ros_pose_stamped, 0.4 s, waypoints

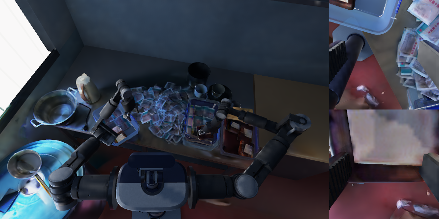R 378 -346 223, 7 3 -100, 13 -99 -2, 63. L 503 155 264, -7 -10 -99, 82 -57 0, 73. Camera -128 -27 1410, 51 -3 -86, -1 -100 2
right_pose: {position: {x: 0.3783, y: -0.3459, z: 0.2234}, orientation: {x: -0.997, y: -0.065, z: -0.036, w: 0.015}}
right_gripper: {position: 0.0628}
left_pose: {position: {x: 0.5026, y: 0.1554, z: 0.2642}, orientation: {x: 0.886, y: 0.461, z: -0.054, w: 0.027}}
left_gripper: {position: 0.0729}

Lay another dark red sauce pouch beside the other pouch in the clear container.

right_pose: {position: {x: 0.4097, y: -0.1836, z: 0.2187}, orientation: {x: -0.972, y: -0.227, z: -0.060, w: 0.026}}
right_gripper: {position: 0.0525}
left_pose: {position: {x: 0.5026, y: 0.1554, z: 0.2639}, orientation: {x: 0.886, y: 0.460, z: -0.054, w: 0.027}}
left_gripper: {position: 0.0748}
